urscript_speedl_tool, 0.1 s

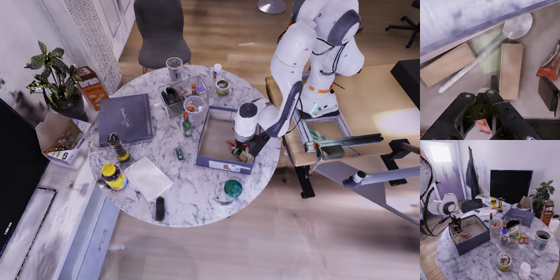R 157 1081 603, 2 100 1, -62 2 -78, 50. Camera 1136, 0 85 53, 100 0 0

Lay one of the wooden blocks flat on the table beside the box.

speedl(in_tool([-0.001, -0.003, 0.034, 0.00, 0.00, 0.00]), a=5)
rq_move(111)
